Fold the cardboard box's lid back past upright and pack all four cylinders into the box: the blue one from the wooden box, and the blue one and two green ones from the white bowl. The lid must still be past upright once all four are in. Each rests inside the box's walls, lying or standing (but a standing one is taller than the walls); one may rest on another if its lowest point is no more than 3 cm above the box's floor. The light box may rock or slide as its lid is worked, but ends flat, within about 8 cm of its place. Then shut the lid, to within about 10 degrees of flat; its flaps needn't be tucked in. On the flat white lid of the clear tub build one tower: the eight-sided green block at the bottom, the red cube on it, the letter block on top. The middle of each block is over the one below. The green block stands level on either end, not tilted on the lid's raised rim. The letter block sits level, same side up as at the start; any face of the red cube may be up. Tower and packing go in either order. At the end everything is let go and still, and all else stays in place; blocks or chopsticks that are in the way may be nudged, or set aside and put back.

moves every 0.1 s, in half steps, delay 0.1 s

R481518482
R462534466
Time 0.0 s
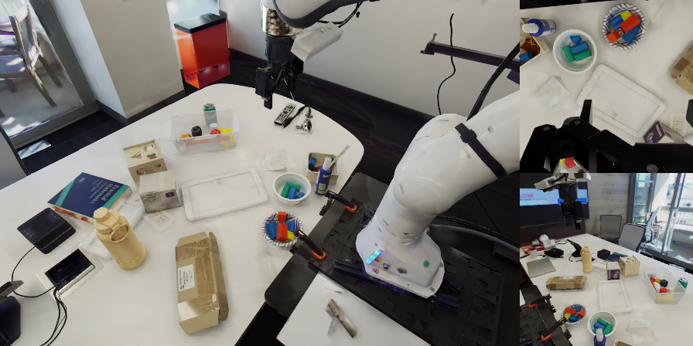C546 R514595402503600502435504424089e609515329

R433562437
R409584416
R396602399500502500493
R389610392500502500493
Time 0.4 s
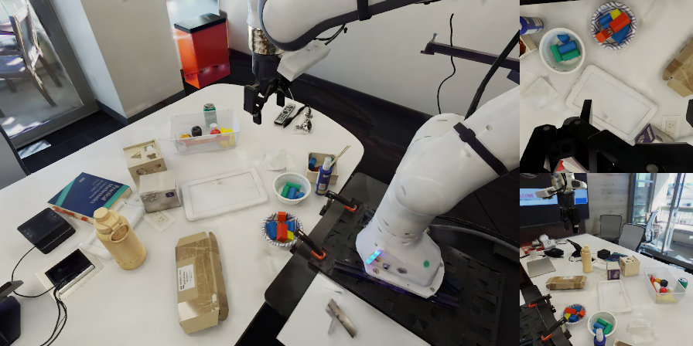C546 R508602395503600502436504423089e607514330

R389612385500504500488
R391612384500504500494
R394614380504498503489
R398614379507494506494
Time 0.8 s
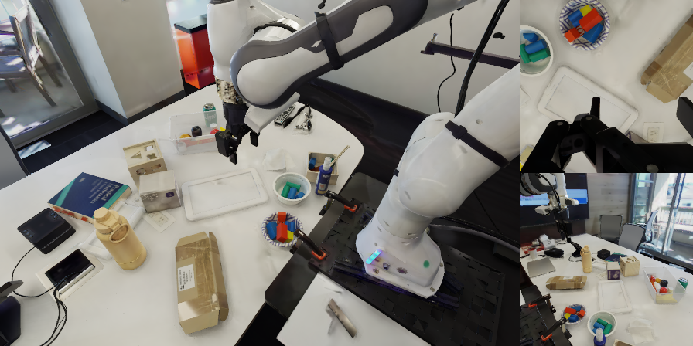C546 R490620376503600504437505423074e594511336

R405618376521480508489
R413620378533468511494
R422620380543456511488
R445590409533466509493
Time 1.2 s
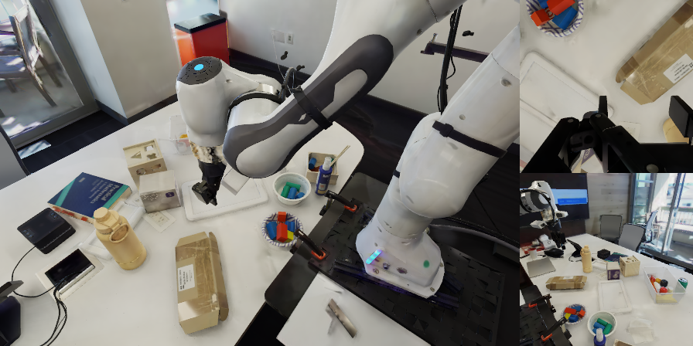C546 R478635361499599513444511418062e581511340

R452584415531466506495
R459558443523476507500
R453570431534468505490
R457556440528474504490
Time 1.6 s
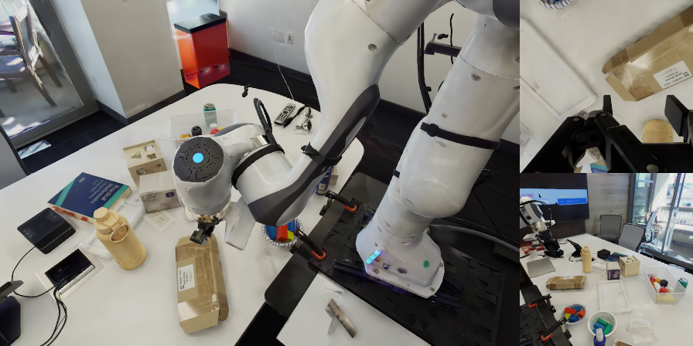C546 R473648347492594532461526412055e568512343

R454580417542464503490
R454600403556458497500
R452624384570450496500
R457644369576450489500
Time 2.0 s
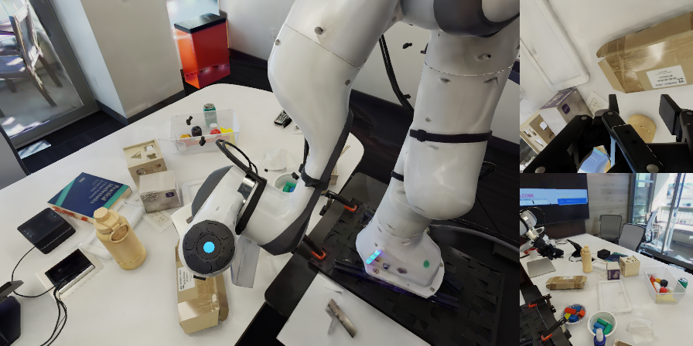C546 R469658338483586548478544413045e553517347

R460658365578454487500
R468668375577462483500
R475674383577466481500
R482664400569474481500
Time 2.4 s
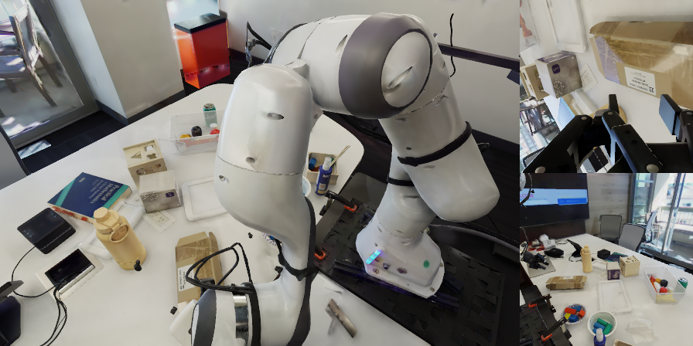C546 R467677318471564571504575434045e525539334

R485652411563480482500
R483622433548488487500
R481594451537494491500
R477554473521498496500
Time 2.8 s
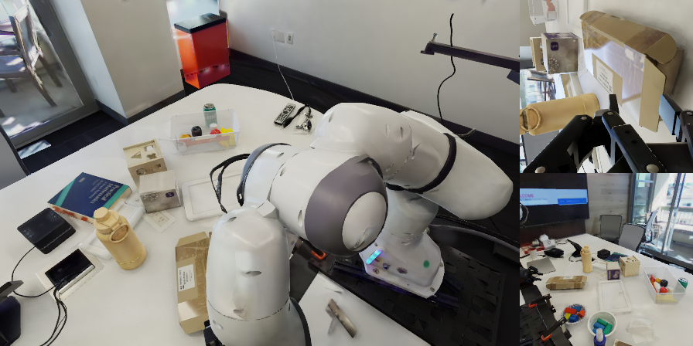C546 R470702302464542584519591463045e516573309

R474522489513502498500
R474500497508502500500
R476488499506500499500
R482486498
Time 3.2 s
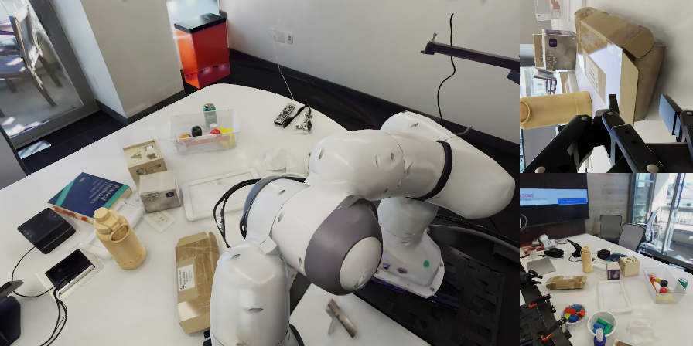C546 R468709300465537586521592468045e517584304

R488490500
R494492501
R496496499
hold
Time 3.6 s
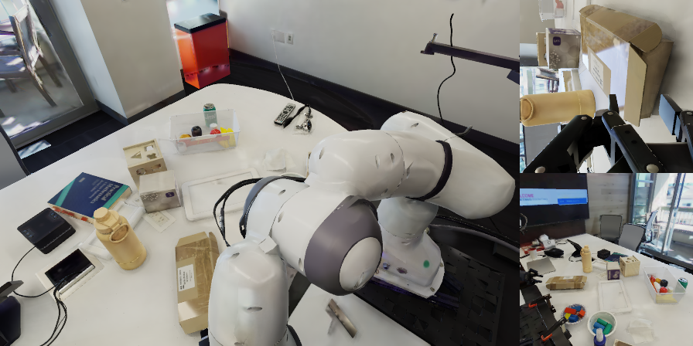C546 R467707300465536586521593470045e517584304

hold
hold
hold
hold
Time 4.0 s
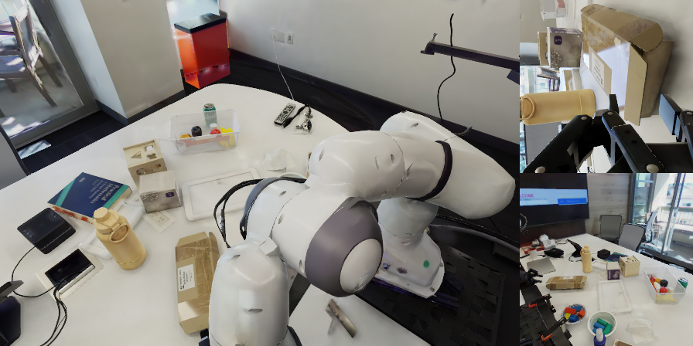C546 R467707300465536587521593470045e517584304

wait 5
R490508520
R480516539500502500500
R475522552
R475530554
R477534551495502497500
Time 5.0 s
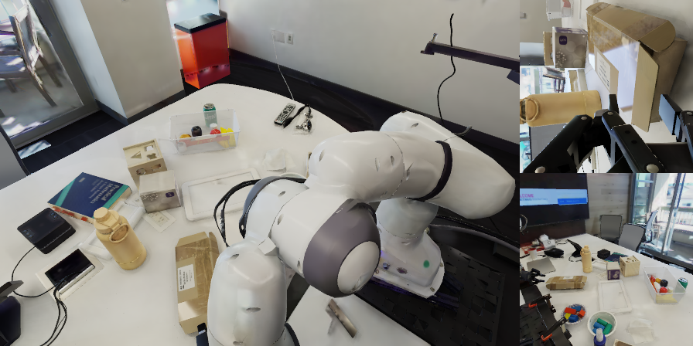C546 R464707305464533587520594473045e517585305

R482534549495502497500
R489528533493502496500
R496522518493500496500
R501516506493500496460
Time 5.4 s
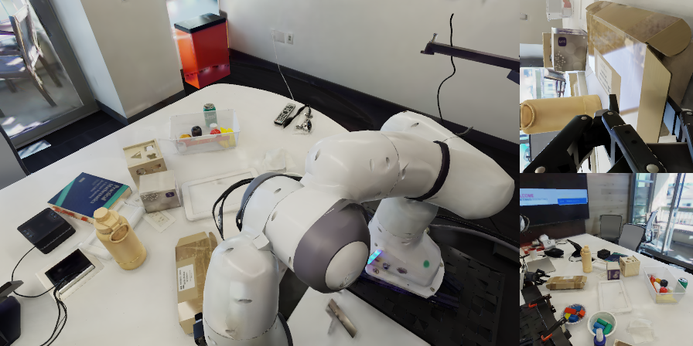C546 R461710312465532588519594473045e515586307

R504512501493500496460
R504512501493500496460
R504510501493500496468
R504508503495500497479
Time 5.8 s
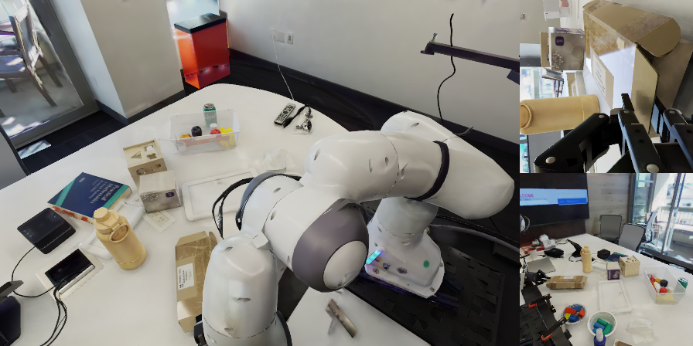C546 R460711312465533588520594473021e515586307

R503504505496502497489
R503500505
R504500503
R504500501
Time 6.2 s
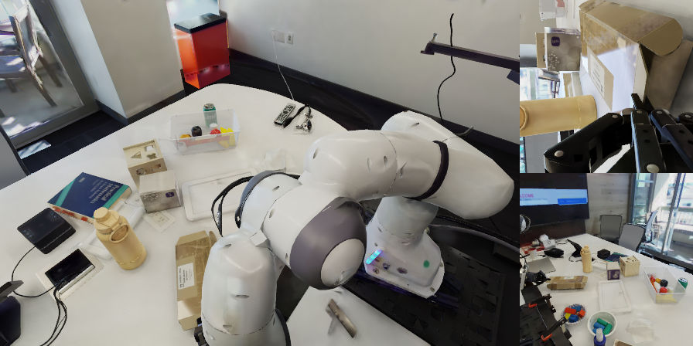C546 R460712312465535587520593471003e514586308

R504500501
R504500501
R504500501
R504500501
hold
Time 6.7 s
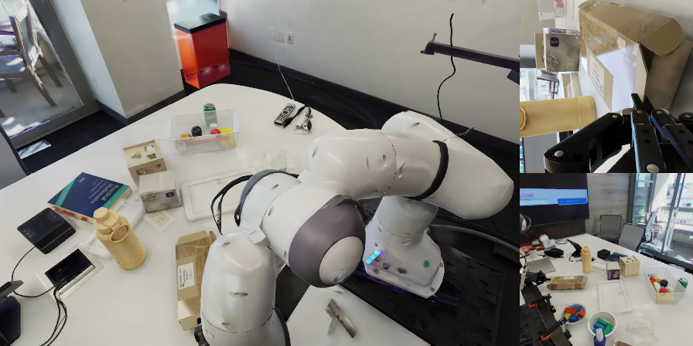C546 R460712312465535587521593471003e514586309

hold
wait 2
R500494498513500474497
R496488497525498448497
R493480496535498430497
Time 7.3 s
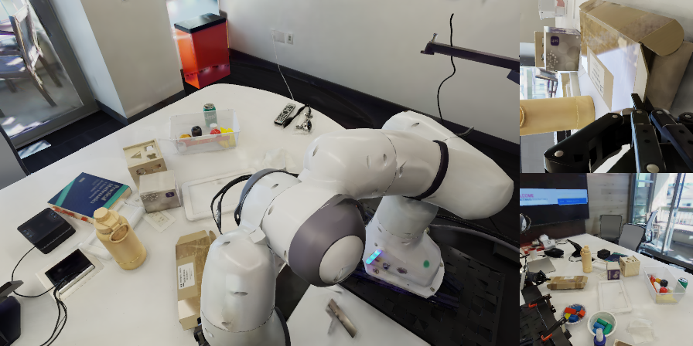C546 R461711312466535587527593473003e514586309

R491478494540496424497
R487480493542494425497
R487484491543490427497
R486488489543488429497
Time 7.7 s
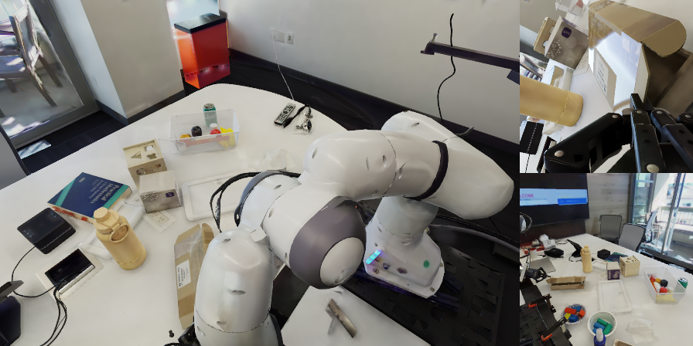C546 R458705312474531592561579491003e515587308

R484490487541488429497
R480492486539486428497
R478494485537484428497
R476498487535480428497
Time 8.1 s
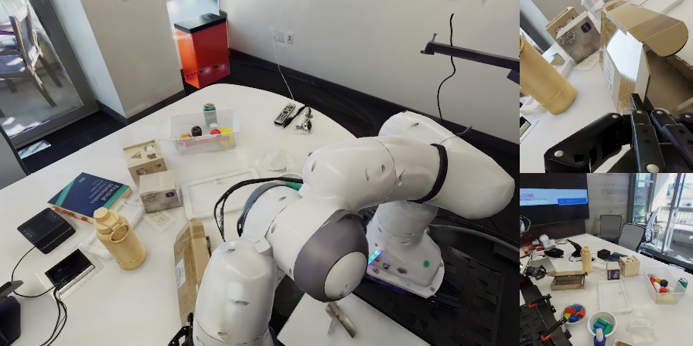C546 R455702312476524594583556508003e516591306

R474500487533478427497
R472504486529476428497
R468506485527476428497
R464508485525474429497
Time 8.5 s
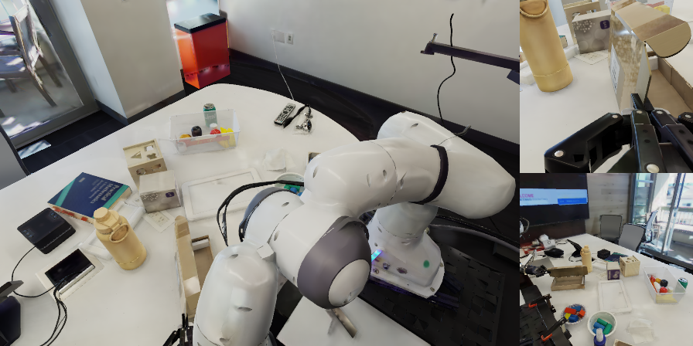C546 R451699310473519594596513525003e516592304

R458510483520474431497
R455514483516474432497
R454516485512474433497
R464514488507482455497
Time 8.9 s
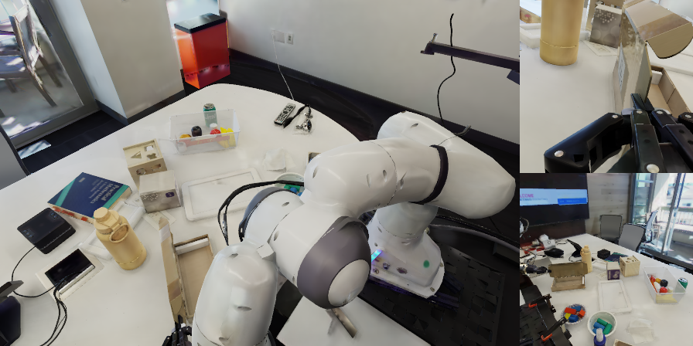C546 R448699309469520593591478535003e516592304

R475512493503490474497
R483510494500494490497
R487508495
R489508496
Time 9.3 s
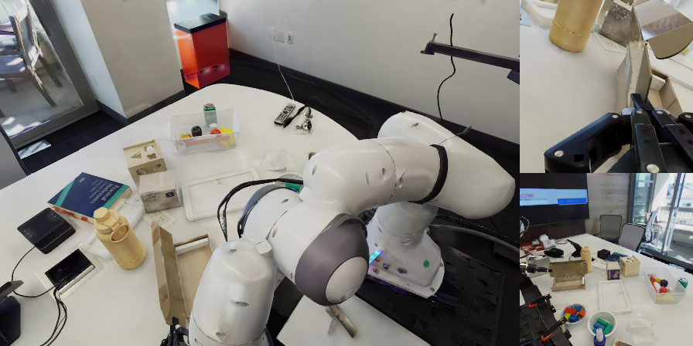C546 R445699308467524591582459540003e516592305

R489508496
R489508496
R491508496
R491508496
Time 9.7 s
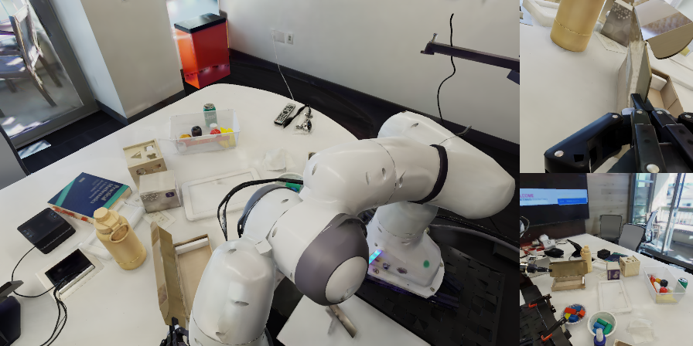C546 R444699308467524591581458541003e516592305

R494506499
R496506499
R500506500
R502504500
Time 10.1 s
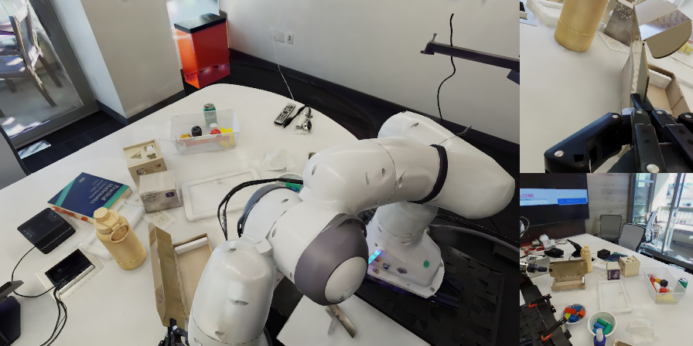C546 R443700308466525591581459542003e516592305

R504504501
R504504501
R504504501
R506504501
R506504501
R506504501
R506504501
R506504501502502500530
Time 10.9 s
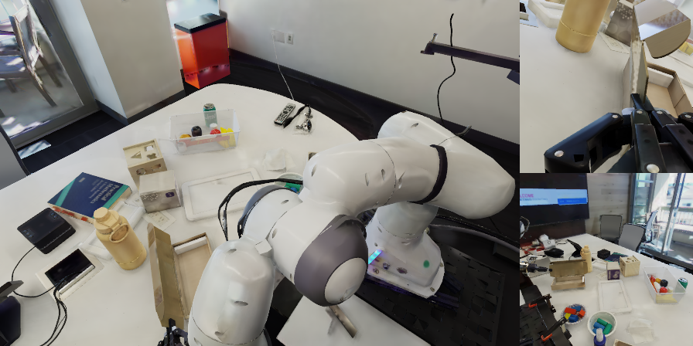C546 R443700307466525591581460542003e516593305

R508504502502502500530
R507502504502502500527
R504492501502502502518
R498482498502500502508
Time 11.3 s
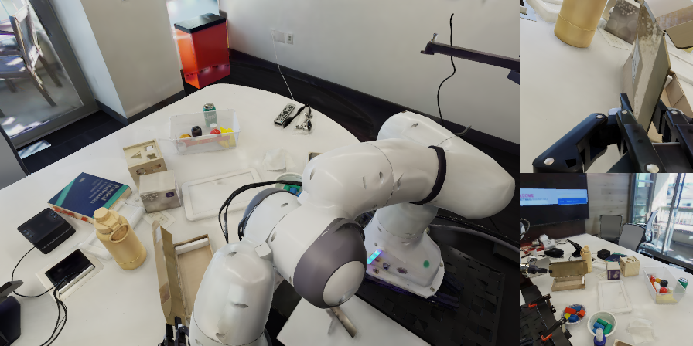C546 R444703308466525591581459541029e516594305

R497478495
R499480496
R501482496
R504484499
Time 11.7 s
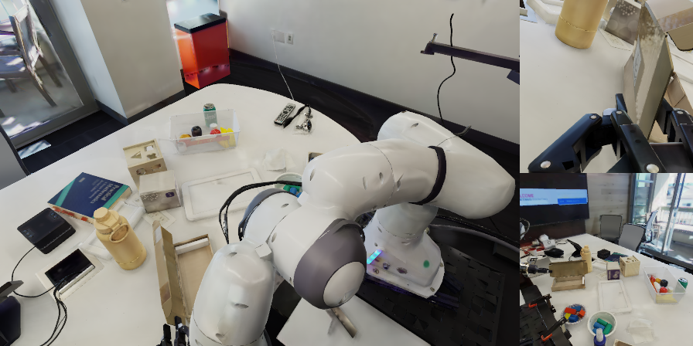C546 R443702308466525591582460541032e516594305

R505486503
R505492505
R507496506
R517492479
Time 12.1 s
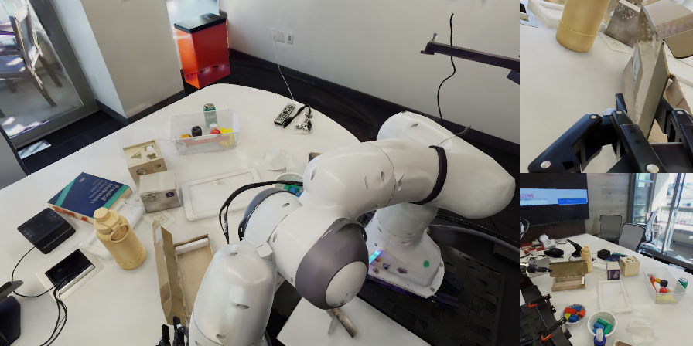C546 R443701307466524591582460541032e516594304

R524486452
R545460432492504509500
R561438423484508517500
R577406465470516537507
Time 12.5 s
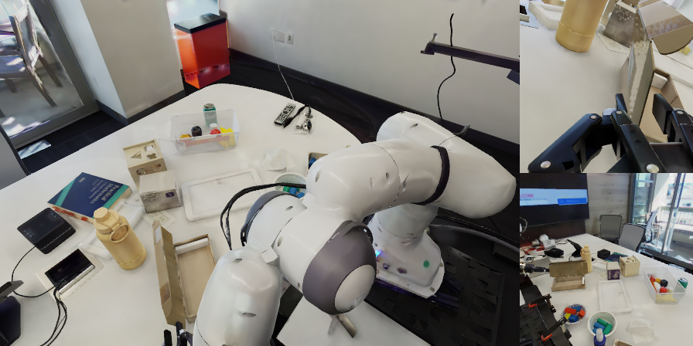C546 R445699304465523591582460541032e517593303

R587378514457522552507
R586366571448528563506
R584366609441532570500
R578380630437534571506
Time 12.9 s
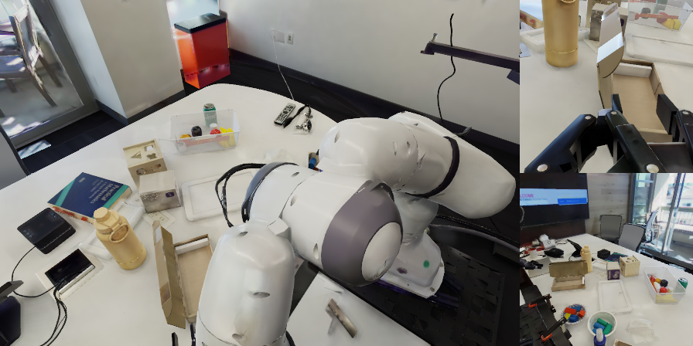C546 R457682300469530590593493535040e520571306

R582394637437536571506
R583408633437540571506
R575414621438544573500
R567418612438548573508
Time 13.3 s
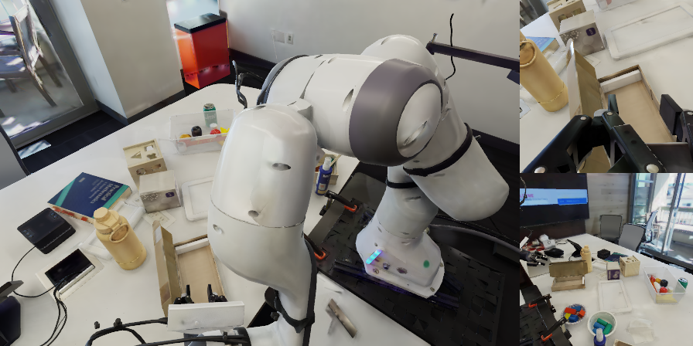C546 R466667319473545585593535511046e526543323

R558422604440550574508
R551426598441552572506
R548430595443556570500
R544434597443560568500
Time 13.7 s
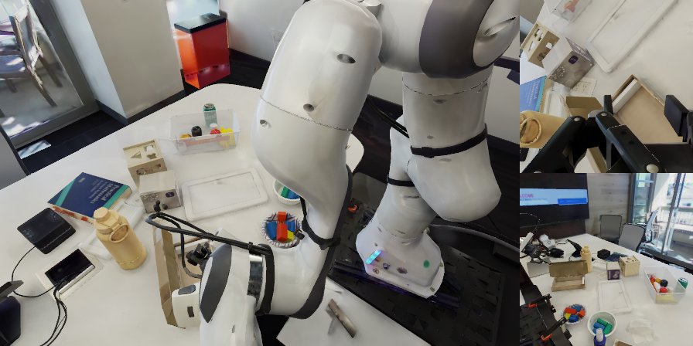C546 R475657337478558578573563473054e544524335

R539436598446562566500
R535442597448566565508
R533444597449568561508
R531450596451570559506
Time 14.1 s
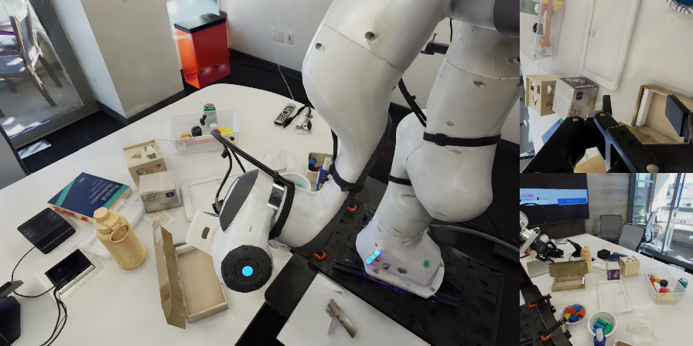C546 R482650354483571568535569437059e564514341

R529454598454572558500
R529458600456574554500
R530464602457576552500
R530470604459580549505
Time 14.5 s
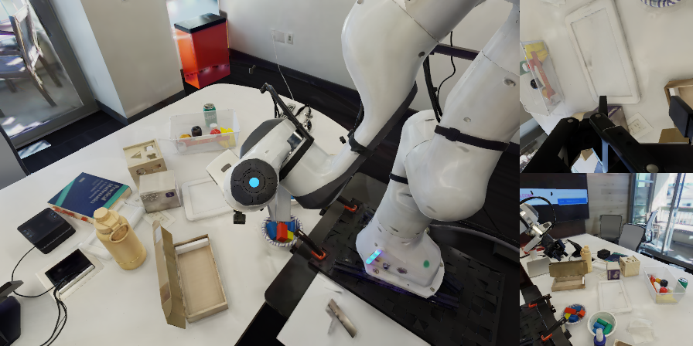C546 R489645370488582557487555418062e581511343

R529476606462582545505
R531484610465584542505
R530492612465584540500
R533502617468586536507
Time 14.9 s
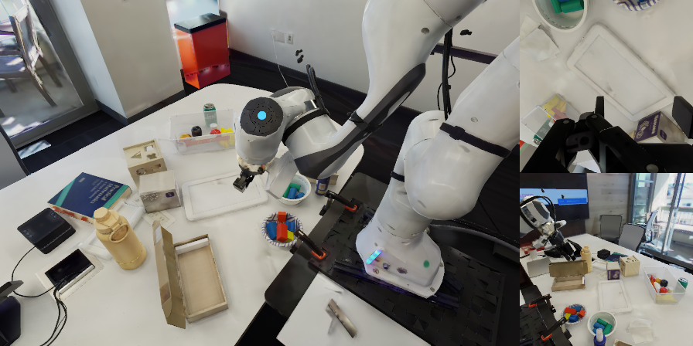C546 R496644385493589545446535423068e589510344

R537512620469588532507
R542526623472590527506
R546540626473592523500
R551564629474594517500
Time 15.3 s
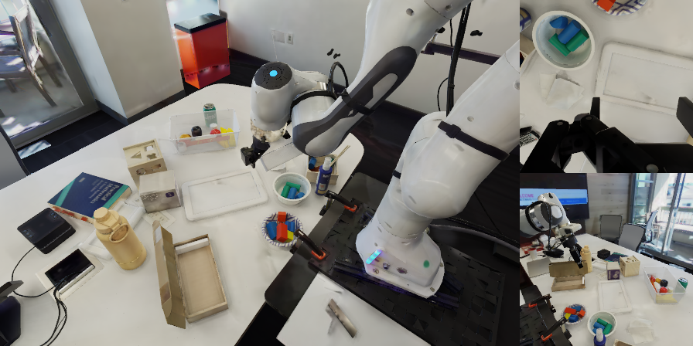C546 R506646404497595530409510459075e590510347

R554582636477594514500
R556606634480590510500
R559626632482584507500
R559648622487566502500
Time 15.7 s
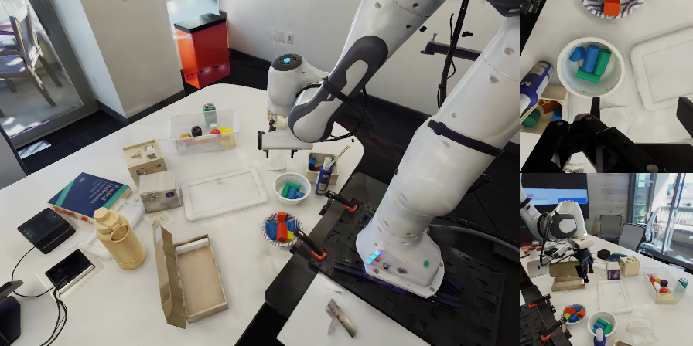C546 R518654417501598518400501501075e583511354

R558664614492548498500
R551678598498526498500
R546688587500510498500
R530682573
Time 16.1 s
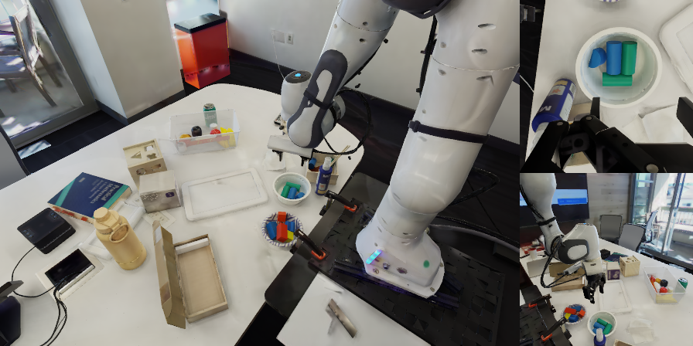C546 R531677431504599510406500534075e565519373

R518674563
R499644553502492498500
R487618542502492500500
R479580534502492502500
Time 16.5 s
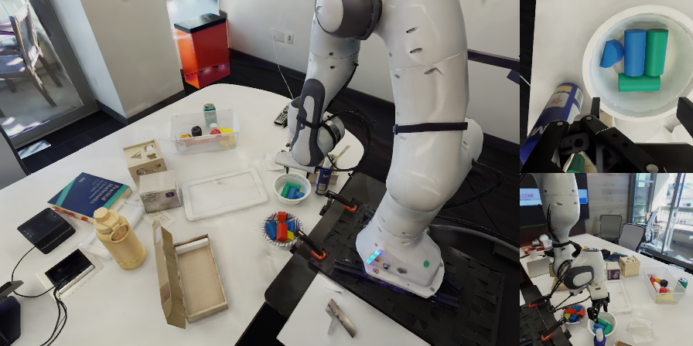C546 R539698436506599510407502537075e551533390

R476550530501492504500
R474528525501492504500
R475516523501492504500
R476512520501492504500
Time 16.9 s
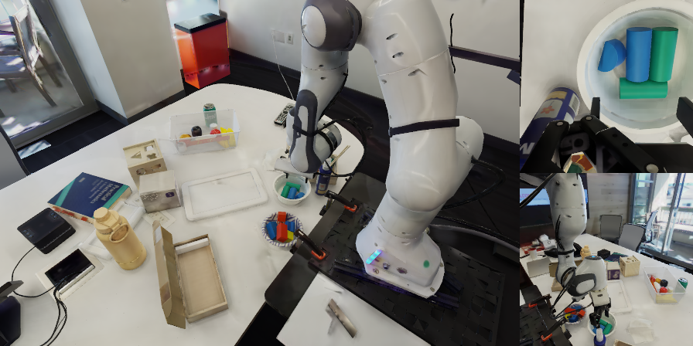C546 R539704438507599510407503536075e547540395

R478512518501492504500
R483514515499494504500
R490512510
R496510507
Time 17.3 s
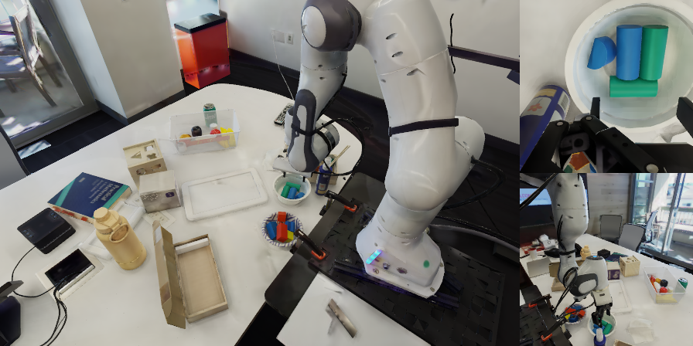C546 R536705440505599510406501534075e547540396

R500504502
hold
R499498496
R498496498
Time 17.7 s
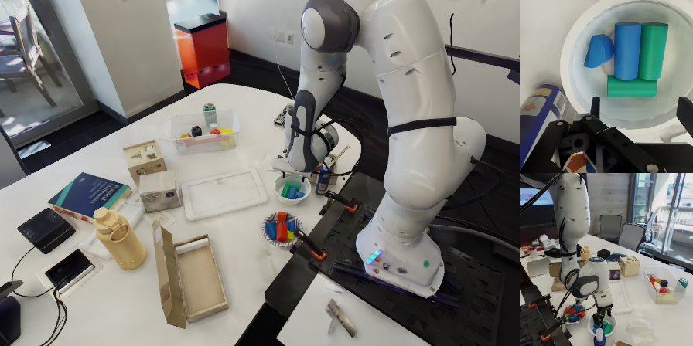C546 R536706441504599510406501533075e547542397

R500496498
R500496498
R500496498
R500496498
R500496498
R500496498
R500514502501502496492
R501530506500504492492
R502546509500504492494
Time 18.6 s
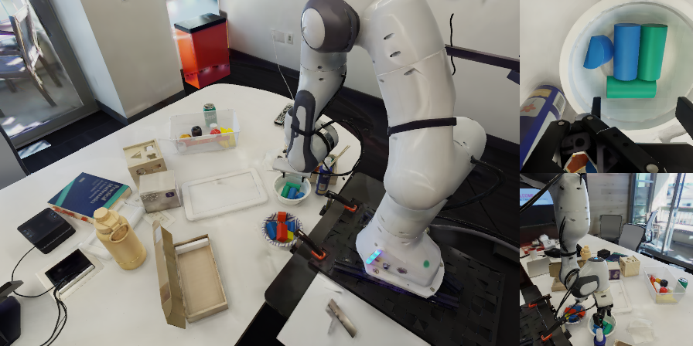C546 R536707440504599510406501533070e547542398

R504560511500504492500
R506564511500504492500
R506562511499504494500
R504546511501504496500
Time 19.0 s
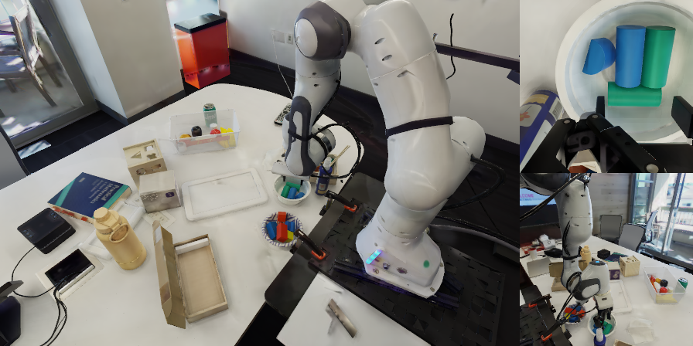C546 R536712441507599509406504533067e544546399

R502530511
R498518510502506498500
R498512508502506498500
R498510508502506498500
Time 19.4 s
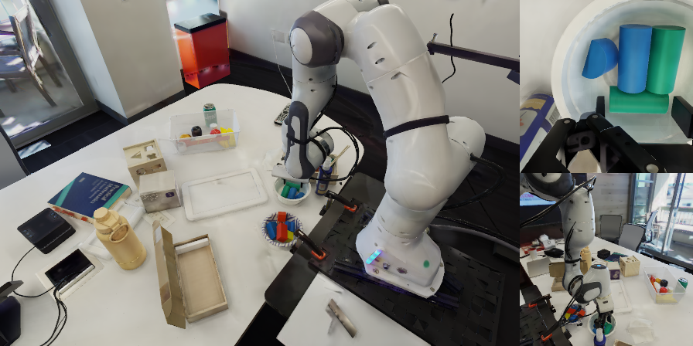C546 R536716441508599509406505532067e543550401

R499510506
R499510504
R502508502
R502506502
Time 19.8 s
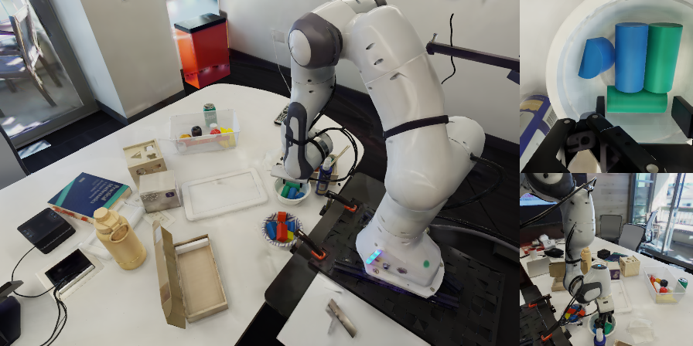C546 R536716442508599509406505535067e542551401

hold
hold
hold
hold
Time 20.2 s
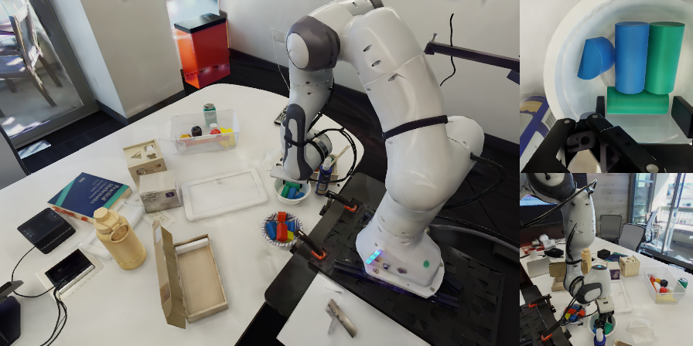C546 R536717442509599509406505535067e541552401

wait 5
R500504500
R502512500
R502518500
R504524501
R502522500
R502518502
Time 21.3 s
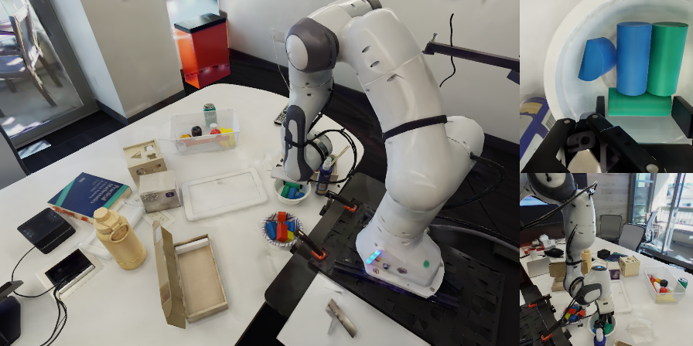C546 R537719442509599509406505535067e540553401

R499512504
R499508504
R499506504
R499506504
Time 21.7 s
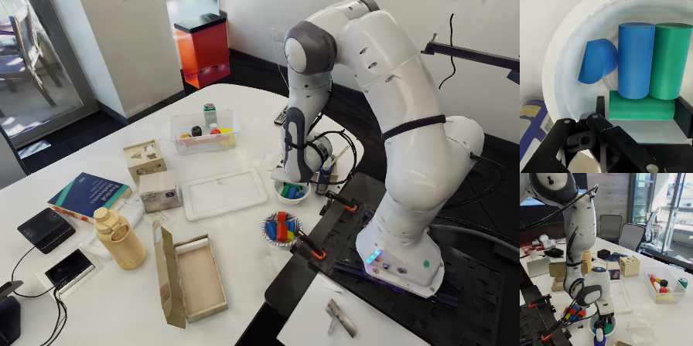C546 R537720442509599509406505535067e540554402

R500504502
R500504502
hold
hold
hold
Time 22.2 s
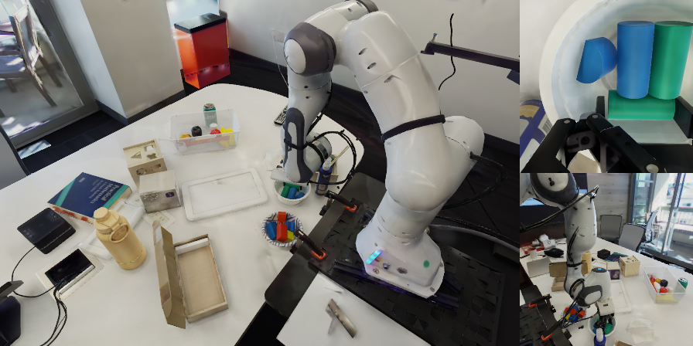C546 R537720442509599510406505535067e540555402

hold
hold
hold
hold
hold
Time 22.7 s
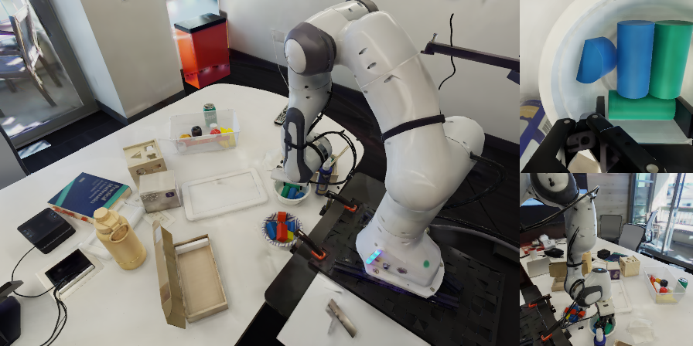C546 R537721442509599509407505535067e540555402

hold
hold
R500498500500498502460
R500498500500498502460
R502498498500498500460
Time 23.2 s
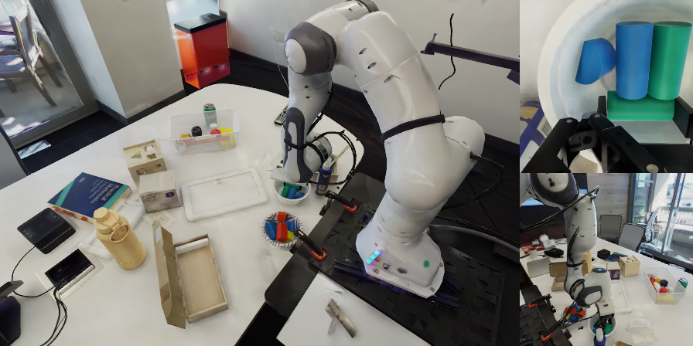C546 R536721442508599509407505535062e540555402

R502498498500498500460
R503498496500498500460
R503498496500500500460
R503498496
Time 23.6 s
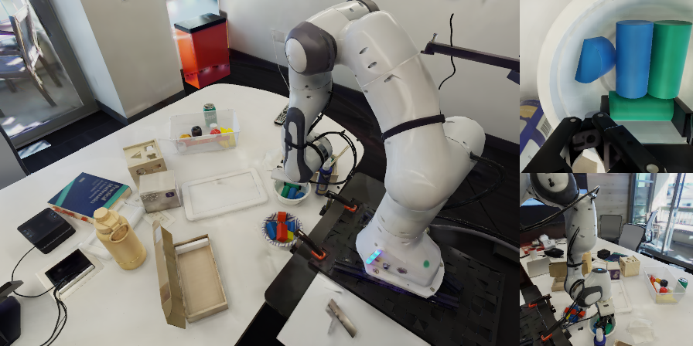C546 R536721443508599509406504535059e541555403

R503498496
R503498496
R502498498
R503488496
R501478496
R501464494
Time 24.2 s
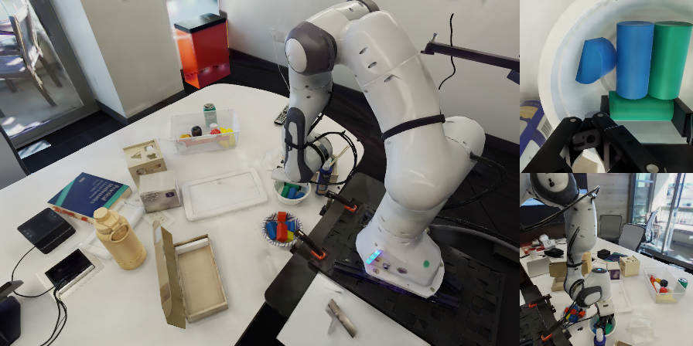C546 R537720442508599509406504535059e541555403

R500452492
R499434494
R502420492
R504414493
